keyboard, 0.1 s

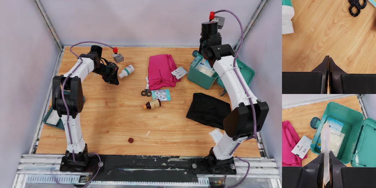R 302 685 640, 29 52 80, 95 -9 -29, 7. L -139 894 593, 68 71 14, 51 -33 -79, 0. Camera 979, -1 87 50, 100 1 0

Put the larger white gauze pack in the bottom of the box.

R> d10 r2 w2 e2 j2 x7
